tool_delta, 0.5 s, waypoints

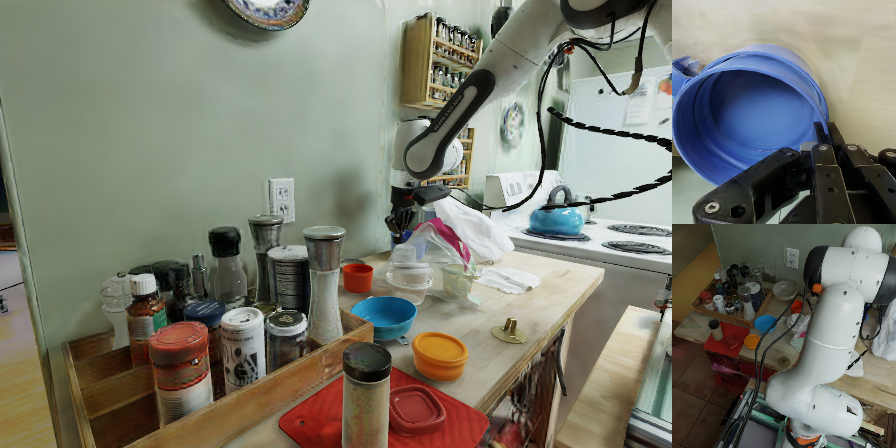R 189 235 952, -4 98 18, -71 10 -69, 4. Camera 303, 0 19 98, 100 -1 0

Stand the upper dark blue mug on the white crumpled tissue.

R504501499500501500497
